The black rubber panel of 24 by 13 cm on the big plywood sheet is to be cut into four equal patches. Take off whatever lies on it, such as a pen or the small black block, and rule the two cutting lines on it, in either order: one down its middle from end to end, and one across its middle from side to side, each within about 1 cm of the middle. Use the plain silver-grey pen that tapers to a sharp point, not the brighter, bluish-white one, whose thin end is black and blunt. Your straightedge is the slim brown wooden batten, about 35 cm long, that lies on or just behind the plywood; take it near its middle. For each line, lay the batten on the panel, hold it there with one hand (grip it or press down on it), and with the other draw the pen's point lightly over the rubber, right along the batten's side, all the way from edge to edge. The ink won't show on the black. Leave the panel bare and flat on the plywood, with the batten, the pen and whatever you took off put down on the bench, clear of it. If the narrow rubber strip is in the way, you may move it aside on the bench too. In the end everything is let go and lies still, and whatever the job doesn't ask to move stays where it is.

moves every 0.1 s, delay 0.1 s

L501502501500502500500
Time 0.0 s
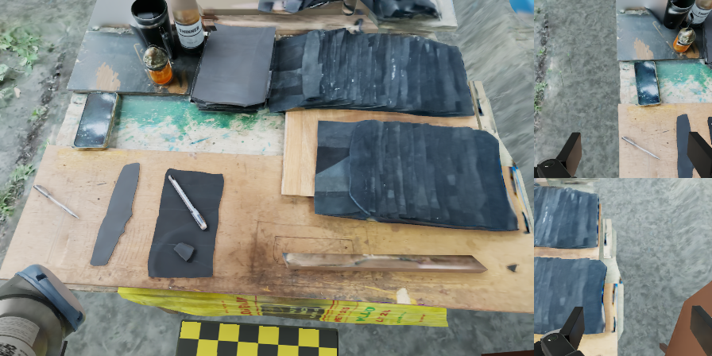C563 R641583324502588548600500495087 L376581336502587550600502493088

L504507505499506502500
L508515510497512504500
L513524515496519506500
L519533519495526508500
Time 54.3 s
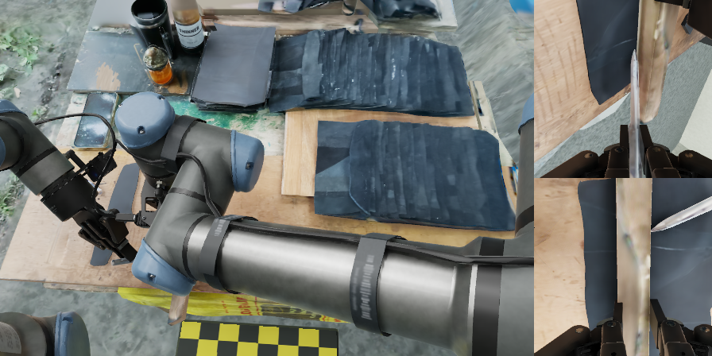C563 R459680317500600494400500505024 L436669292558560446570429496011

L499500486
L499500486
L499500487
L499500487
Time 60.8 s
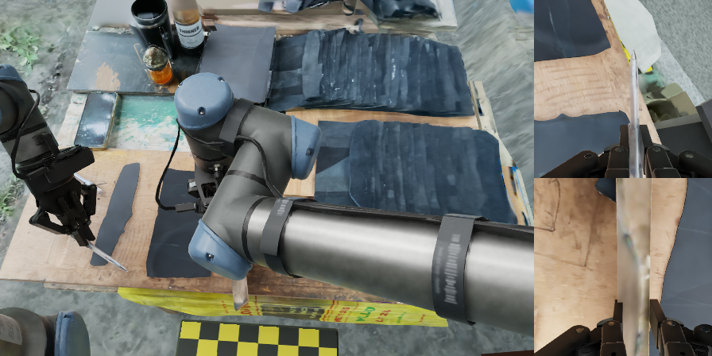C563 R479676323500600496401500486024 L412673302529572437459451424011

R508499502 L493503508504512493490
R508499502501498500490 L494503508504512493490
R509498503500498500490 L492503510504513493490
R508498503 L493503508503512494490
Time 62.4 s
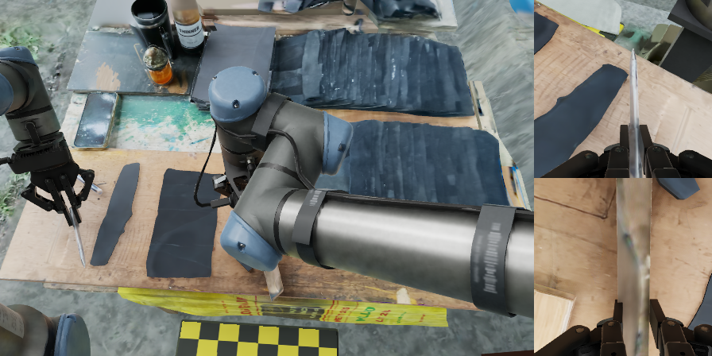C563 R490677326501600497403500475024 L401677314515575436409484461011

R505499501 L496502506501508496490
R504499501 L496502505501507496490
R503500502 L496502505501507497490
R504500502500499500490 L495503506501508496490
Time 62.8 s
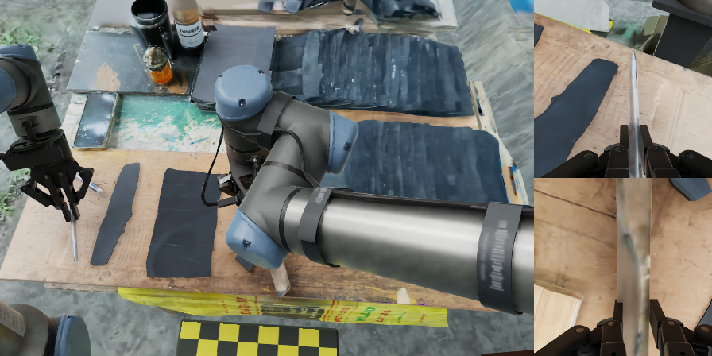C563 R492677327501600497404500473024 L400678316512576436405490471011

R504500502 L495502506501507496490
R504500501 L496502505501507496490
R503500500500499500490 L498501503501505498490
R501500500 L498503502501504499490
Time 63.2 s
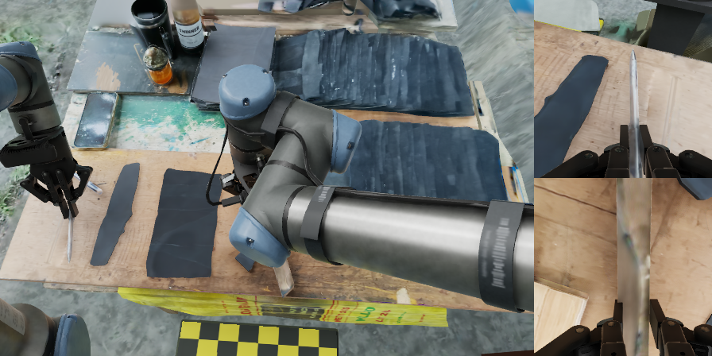C563 R493677327501600497404501472024 L398679318510576436402495480011

R501501500 L499503502500503499490
R501501500 L498504502500503498490
R502502500 L499504502500503498490
R502502501 L498503502500503498490
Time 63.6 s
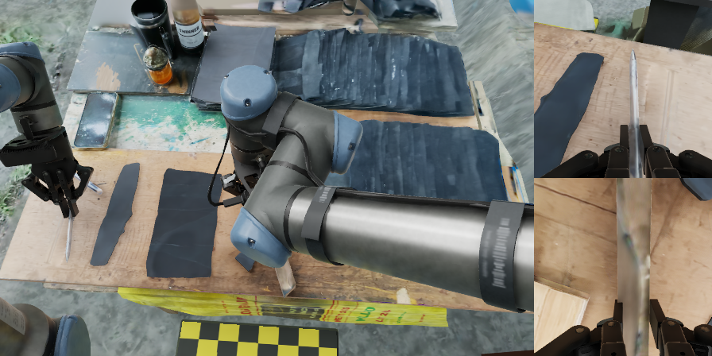C563 R493678327501600497404500471024 L397680319508576436401497484011

R502502501 L499503502
R501502500 L499502502
R501502499 L500502501500501500490
R501503500 L500503501
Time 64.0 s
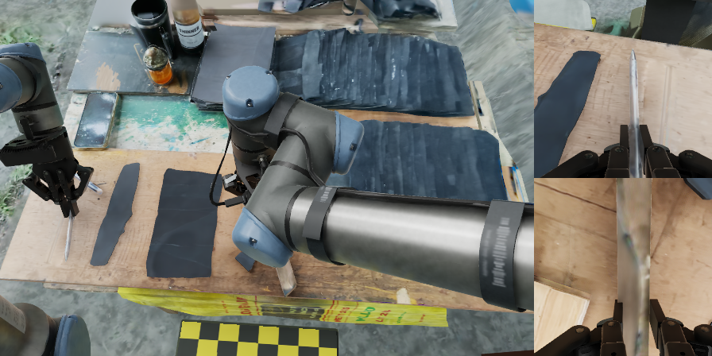C563 R494678328501600497404500471024 L397681319508576436401499486011

R500503500 L500503500
R500503500501499500490 L500503500
R501502500 L500503500
R501502499 L500503500500501499490
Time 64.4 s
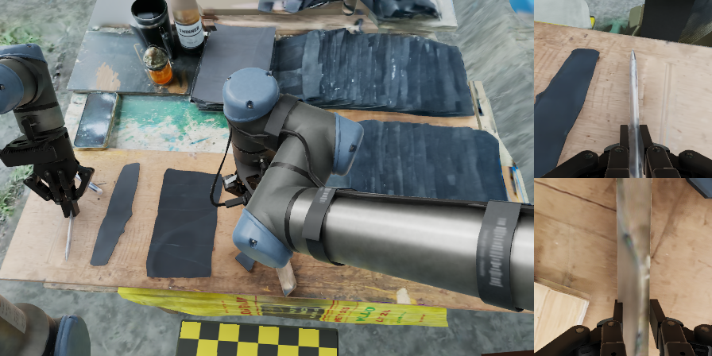C563 R494679328501600497404500471024 L397681319508576436401499487011

R500501499 L500503500
R500502500 L500503500
L500504500
R500502500 L500503500
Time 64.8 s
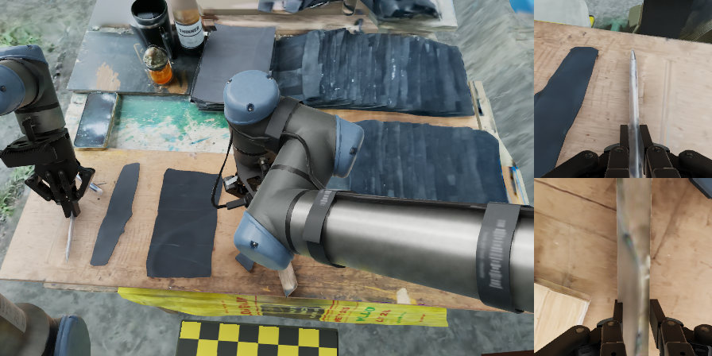C563 R494680328501600498404500471024 L397682320508576436401499488011

L500502499
hold
hold
hold
R501500500500500500525 L500500500500500500519
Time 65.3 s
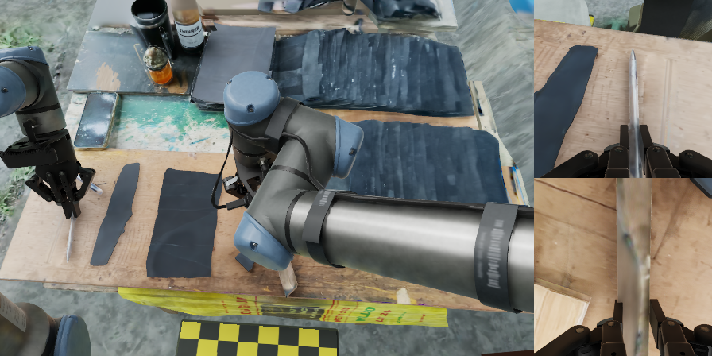C563 R494680328501600498404500471024 L397683319508576436401499487011

R500500500500500500525 L500500500500500500519
R500499500500500500525 L500500500500500500519
R500499500500500500518 L500500500500500500511
R500493500 L500494500
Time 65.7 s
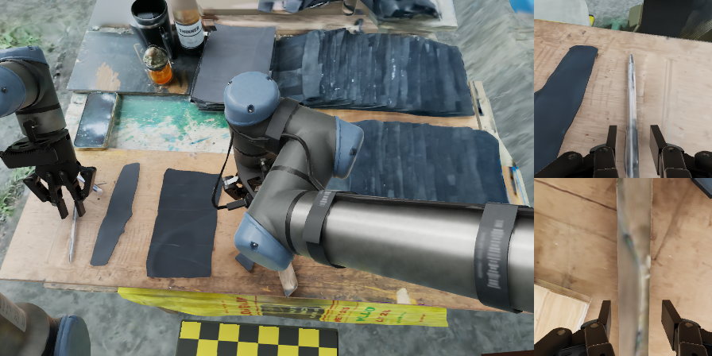C563 R494680328501600498404501471047 L397683319508576436401499487030

R500487500 L500488500
R499482500 L500482500
R499482500 L499482501
R499482500 L499483501
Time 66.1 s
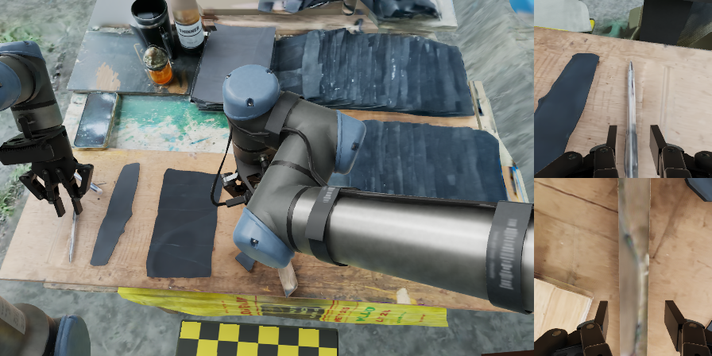C563 R494676328502600498404501471050 L397679319508576435401499487030

R500483500 L500485501
R500483500 L500485501
R499483500 L500484501
R499482500 L500482501
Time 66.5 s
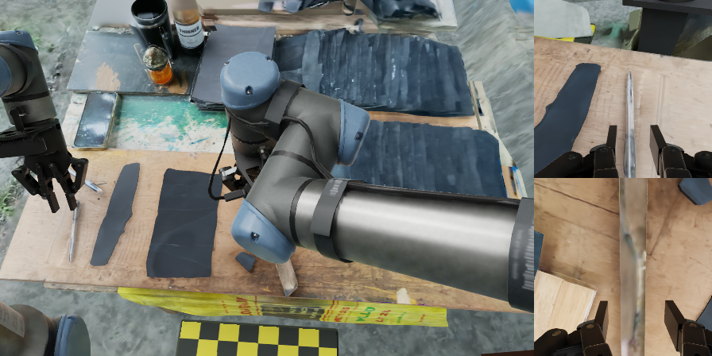C563 R494671328502600498404501471050 L397673319508576435401499487030

R499482500 L500482500
R500482500 L500483500
R499483500 L500484500
R500489500 L500490501
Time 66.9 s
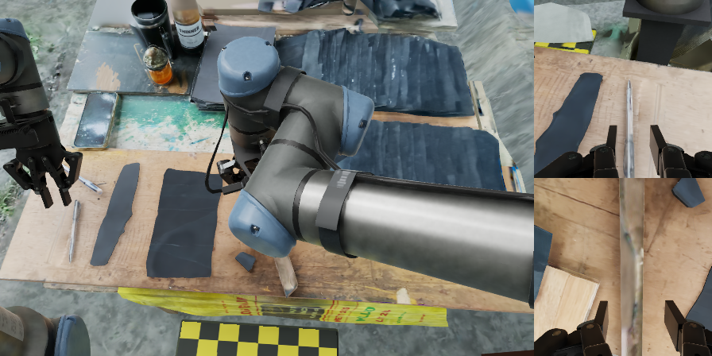C563 R494665328502600498404501471050 L397667319508576436401499487030

R499495500 L500495501
hold
hold
hold
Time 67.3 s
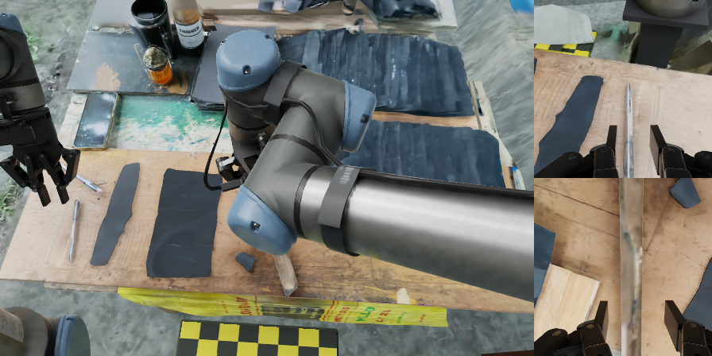C563 R494663328501600498404501471050 L397666319508576436401499487030

hold
hold
hold
hold
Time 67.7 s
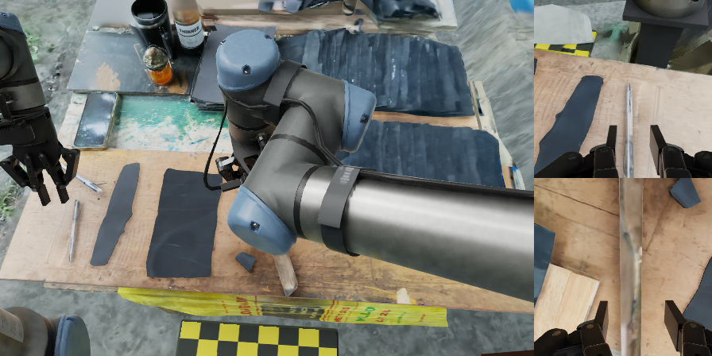C563 R494663328501600498404501471050 L397666319508576436401499487030

hold
hold
hold
hold
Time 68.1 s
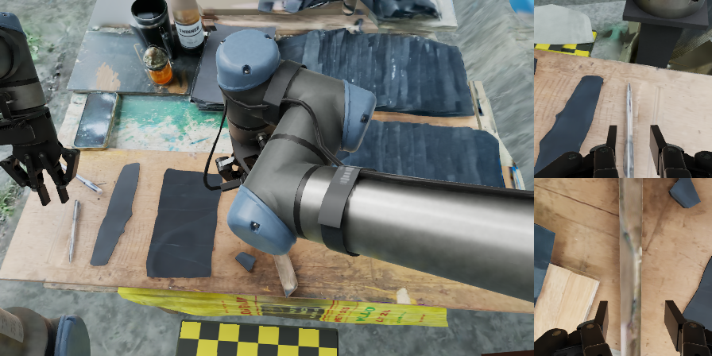C563 R494663328501600498404501471050 L397666319508576436401499487030

hold
hold
hold
hold
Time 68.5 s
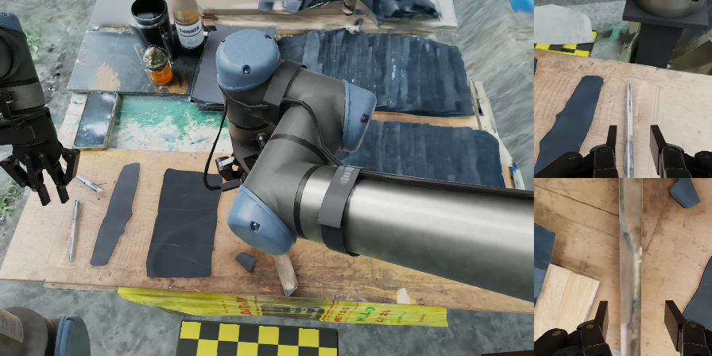C563 R494663328501600498404501471050 L397666319508576436401499487030

done
